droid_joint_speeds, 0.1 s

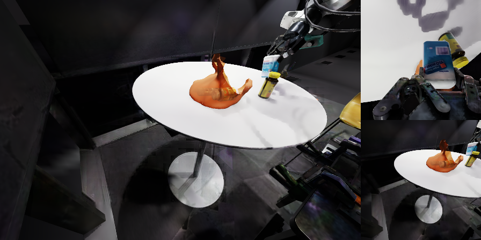R joints -36 33 6 -92 34 98 -106, 578 -174 132, -1 68 -73, -90 32 31, 58. Camera 288 515 259, 65 -44 -62, -53 -85 4

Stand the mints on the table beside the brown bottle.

[-0.12, -0.04, 0.07, -0.13, -0.11, 0.02, -0.79, 0.80]
